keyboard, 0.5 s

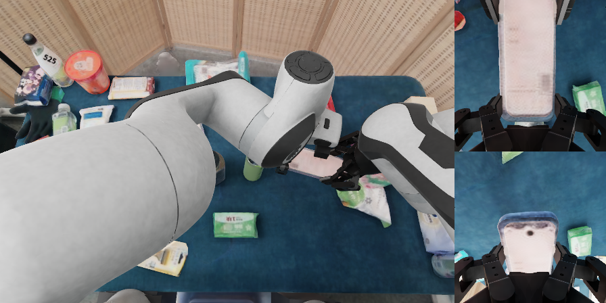R 248 639 222, -43 90 12, -28 -1 -96, 62. L 143 637 252, 9 100 -2, -28 1 -96, 62. Camera 839, 0 92 38, 100 0 0

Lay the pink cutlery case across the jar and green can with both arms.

R> a62 w17 q7 j1 x40 L> a64 w5 q7 j1 x40
